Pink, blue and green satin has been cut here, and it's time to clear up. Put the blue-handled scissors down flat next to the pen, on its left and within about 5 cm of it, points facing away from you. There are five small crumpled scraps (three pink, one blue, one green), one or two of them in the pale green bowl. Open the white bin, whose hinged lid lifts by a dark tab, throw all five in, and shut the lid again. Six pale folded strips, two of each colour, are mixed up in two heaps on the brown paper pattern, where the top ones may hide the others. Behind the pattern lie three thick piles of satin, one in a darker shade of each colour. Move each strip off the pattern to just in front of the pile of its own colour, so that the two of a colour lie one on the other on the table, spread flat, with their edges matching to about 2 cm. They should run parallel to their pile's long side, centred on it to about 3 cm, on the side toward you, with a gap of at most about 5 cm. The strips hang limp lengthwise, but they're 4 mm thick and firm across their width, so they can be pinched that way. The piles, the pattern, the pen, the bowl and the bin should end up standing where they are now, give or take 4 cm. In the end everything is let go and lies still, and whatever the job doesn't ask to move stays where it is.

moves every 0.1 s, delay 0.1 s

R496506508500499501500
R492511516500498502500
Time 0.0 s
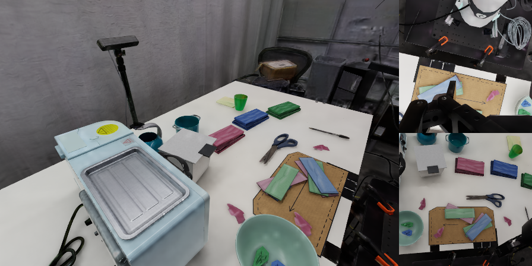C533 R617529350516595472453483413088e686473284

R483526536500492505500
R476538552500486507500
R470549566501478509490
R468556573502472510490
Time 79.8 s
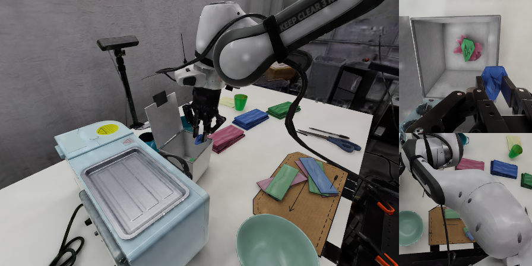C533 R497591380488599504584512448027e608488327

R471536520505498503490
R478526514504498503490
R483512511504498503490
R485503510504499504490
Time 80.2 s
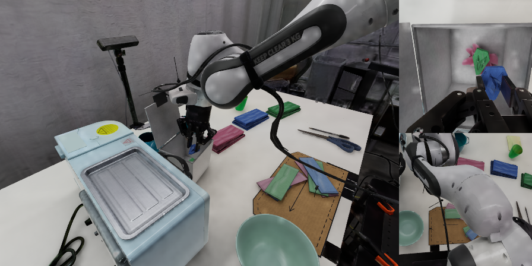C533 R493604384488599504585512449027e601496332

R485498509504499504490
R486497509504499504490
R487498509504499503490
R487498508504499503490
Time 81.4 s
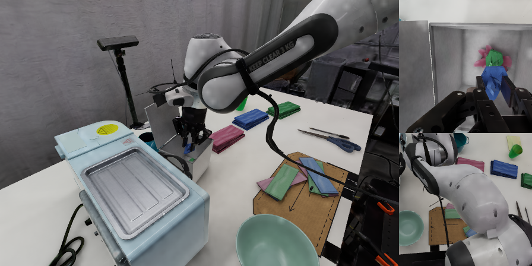C533 R489604386485599508586517451027e600499332

R502499500
R502499500
hold
hold
hold
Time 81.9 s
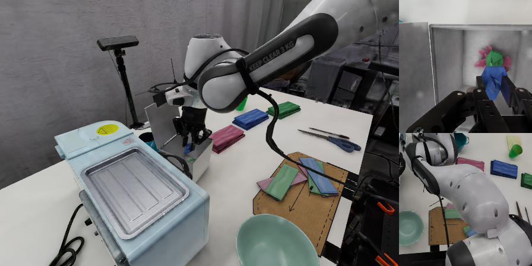C533 R489604386485599508585517450027e600499333

R501499499
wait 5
R502499499500500500534
R502499499500500500534
R502498499500500500534
R502498499500500500525
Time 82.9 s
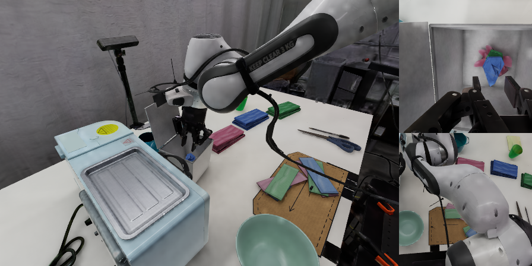C533 R489604386485599508585517450041e600498332

R503489498501500501515
R505481498501500503505
R507460497502500506500
R509442496503500509500
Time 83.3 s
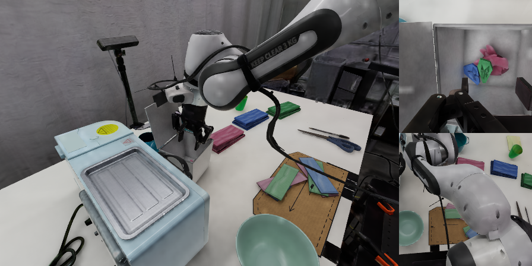C533 R489601386484598508585518450061e601497332

R503429499504499511500
R497424502505499512500
R486426508505499513500
R477432514505499513500
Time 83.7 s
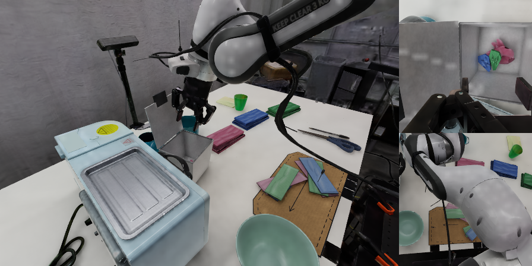C533 R488580387474596513582529451061e608488329

R469438519505498512500
R462440522505498512500
R456463524504498510505
R452486525503497508505
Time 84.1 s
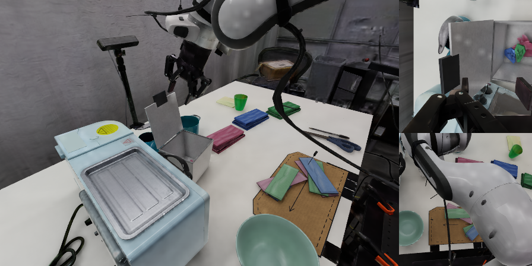C533 R481559392463591518578542453061e611486328

R452514524501497504500
R453532523500497502500
R466536516500497501500
R479532509500497501500
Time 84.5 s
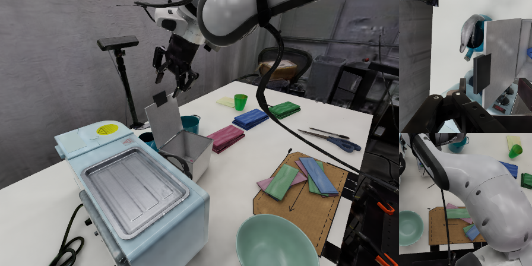C533 R471559397459589520576546453066e606491331

R498519498501497501492
R512506490501497502492
R528502481501497501489
R542502474500497501495
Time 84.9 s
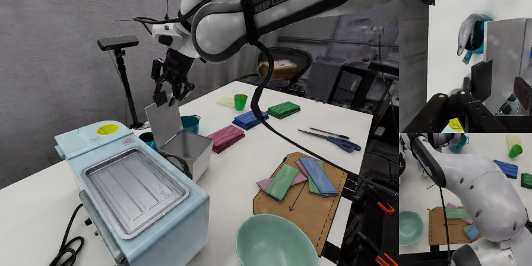C533 R470565397458589520576546453057e604494332

R552509469500497500495
R559517467
R558529468
R555538470
